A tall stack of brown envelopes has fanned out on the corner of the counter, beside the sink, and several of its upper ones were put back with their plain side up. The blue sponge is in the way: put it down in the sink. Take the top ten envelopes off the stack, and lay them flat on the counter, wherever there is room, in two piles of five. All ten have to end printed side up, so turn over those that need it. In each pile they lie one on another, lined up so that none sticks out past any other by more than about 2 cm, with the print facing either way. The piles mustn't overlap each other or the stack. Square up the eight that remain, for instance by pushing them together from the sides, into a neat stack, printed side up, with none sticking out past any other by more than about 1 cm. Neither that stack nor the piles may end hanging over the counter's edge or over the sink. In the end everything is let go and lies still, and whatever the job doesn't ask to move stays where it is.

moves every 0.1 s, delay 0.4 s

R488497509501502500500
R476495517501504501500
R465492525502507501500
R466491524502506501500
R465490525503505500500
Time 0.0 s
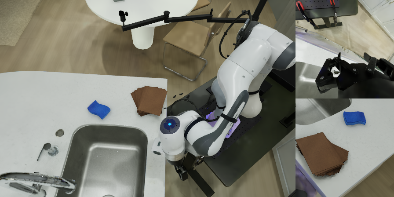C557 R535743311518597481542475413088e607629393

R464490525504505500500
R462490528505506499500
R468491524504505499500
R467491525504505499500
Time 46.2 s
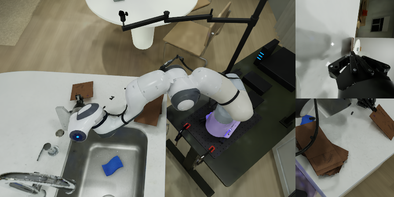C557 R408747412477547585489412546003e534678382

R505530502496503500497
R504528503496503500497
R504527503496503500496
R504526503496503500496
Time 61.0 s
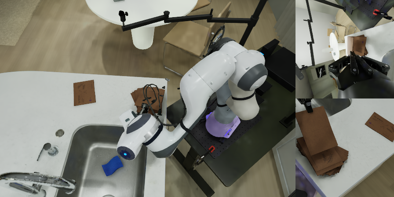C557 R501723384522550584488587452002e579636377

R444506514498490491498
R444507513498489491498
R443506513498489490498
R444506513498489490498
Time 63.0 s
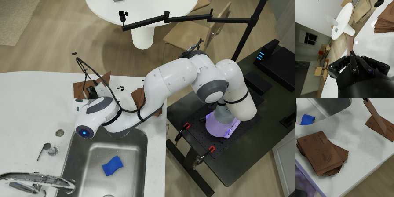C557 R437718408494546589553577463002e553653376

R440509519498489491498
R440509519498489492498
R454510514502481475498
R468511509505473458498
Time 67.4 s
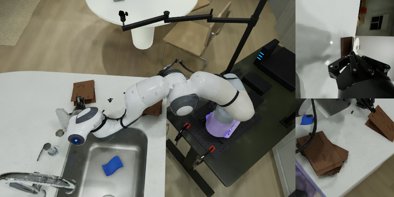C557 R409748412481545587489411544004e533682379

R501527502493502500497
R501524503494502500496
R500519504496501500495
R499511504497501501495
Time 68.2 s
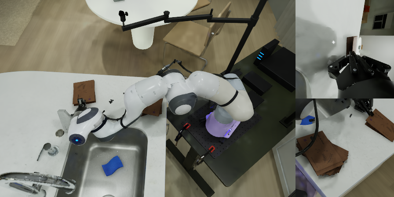C557 R410755412482549585489413548006e532683380

R500497496
R500498496
R500498496
R501498497
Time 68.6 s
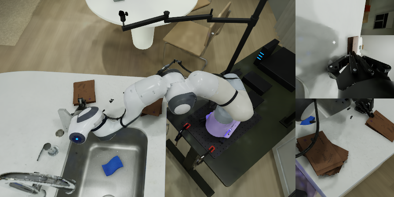C557 R410756413482550585490413549007e532684381

R501499497
R501499497
R501499497
R501499498
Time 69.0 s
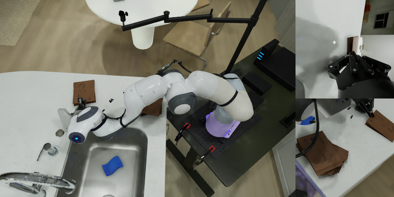C557 R409756413482550585491414549007e532684381

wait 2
R501499501
R501499502
R501499502
R501499502
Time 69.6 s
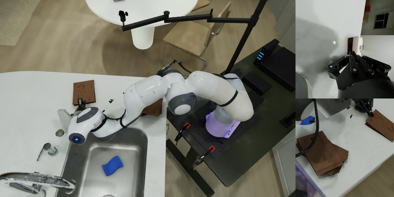C557 R409756412482550584490414549007e532684381

R501499502
R501499502
R501499502
R501499502501500500514
R501499501501500500509
R501499499501500500509
R501498496
R502493487
R504489479
R505473473
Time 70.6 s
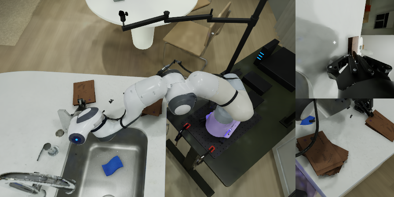C557 R410756412482551584491414550014e532684380

R507458471
R507460480497513519500
R505469489493524538500
R504481498489533553500
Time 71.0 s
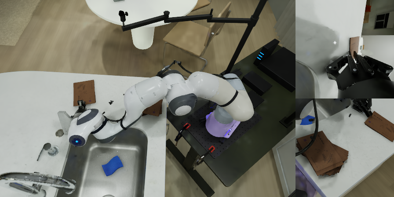C557 R410756408481551584491414550016e533684379

R503489504489538560500
R502492505488540563500
R501492503489540563500
R500492501492529547500
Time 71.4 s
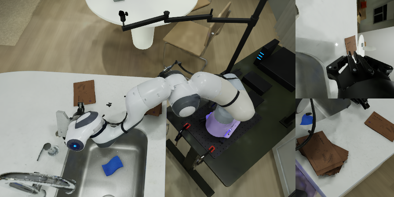C557 R411748401481551584516418554016e534680376

R499491500492529548500
R498491500491532553500
R498491501490536561500
R497491501489538565500
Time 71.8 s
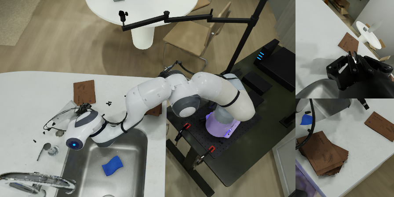C557 R412748402482552584577454545016e535680376

R510489505490531550500
R524486509491524534500
R537484513491519520500
R532483512494511511500
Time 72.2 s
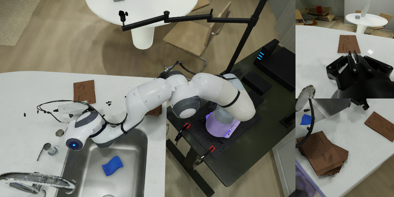C557 R413748402483551584599506516016e535680375

R537483513494510508500
R541484514494510508500
R547486515492511508500
R537487512494507506500
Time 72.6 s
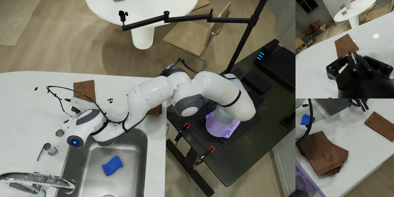C557 R418747403488554583591540487016e537675375

R539486512494507506492
R542486512493508507492
R547486512492510508494
R536487509494506506500
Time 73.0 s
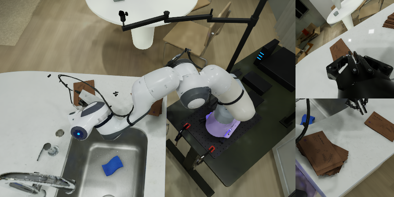C557 R428745407494559580585546473016e542665378

R537486510494507507500
R540487511493508508500
R543489512492510508500
R546488514491511508495
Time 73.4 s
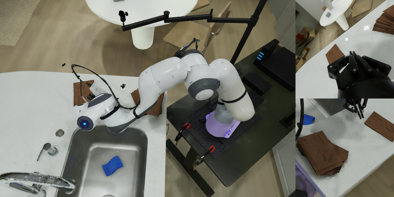C557 R439743411499565576578548460007e549655382

R548488516491512509495
R543488514492511508500
R544489515491511509500
R544490516490512509500
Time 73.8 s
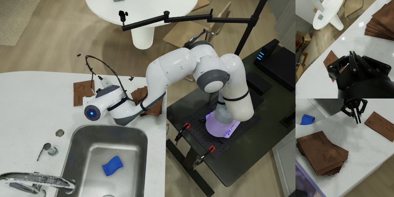C557 R450742415503571571569550448007e557647385

R538491515492510508500
R540492516492511508490
R541493517491513509497
R534494513492510508498
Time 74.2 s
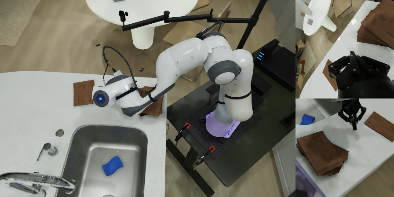C557 R463741419508578562556548433002e567640389

R536494516491511508500
R538495517491513508500
R531494514493510507500
R533495516492511508500
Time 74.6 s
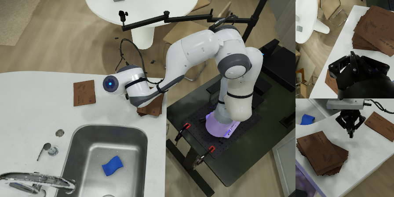C557 R475741424511585552541544420000e577635392

R536496516491512508500
R529496513493509507500
R532495516492511507500
R535496516491512508500
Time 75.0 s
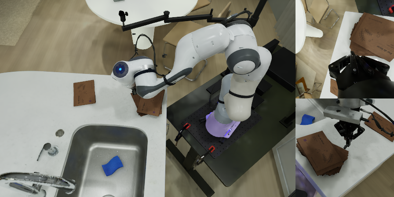C557 R485742429512591541525537411000e586632394

R528495513493509507500
R530495515493509507500
R529495514493509507500
R527495513493508506500
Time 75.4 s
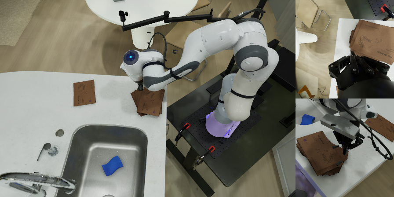C557 R495743434511595529509528404000e595630396

R520494511496504505500e527499504
R516494509497502504500e524500504
R513494507497501504500
R511494505497501503500
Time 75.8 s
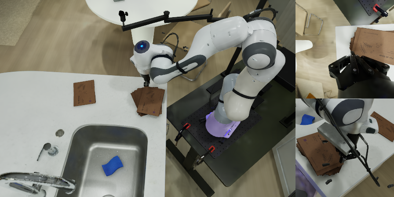C557 R504745438508598518492518402000e603629396

R510494505498500503500
R508493504499499503500
R507493504499498503500
R506493505499498503500
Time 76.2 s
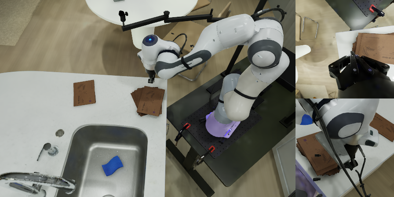C557 R510745441506599511481511402000e609629398

R506493506499498503500
R505493506500498502500
R503493505501496501500
R501492505502495501500
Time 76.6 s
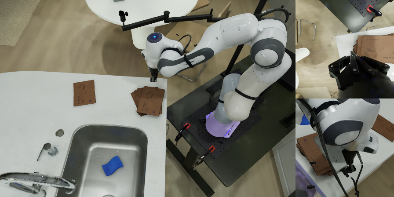C557 R513746442504600507477508403000e612629398

R499492505502495501500
R499492505502495501500
R499492505502495501500
R499492505502495501500
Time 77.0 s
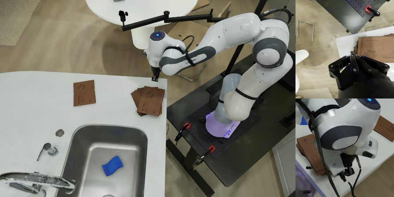C557 R515746442503600505474505404000e614629398

R499493505502495500500
R499494504502496500500
R500497503502498499500
R500498503
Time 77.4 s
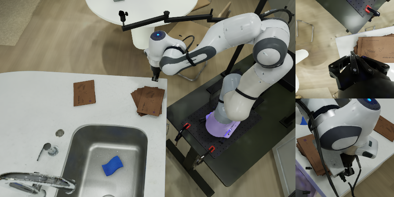C557 R515745442502600505475505403000e614629398

R500499502
R500500502
hold
hold
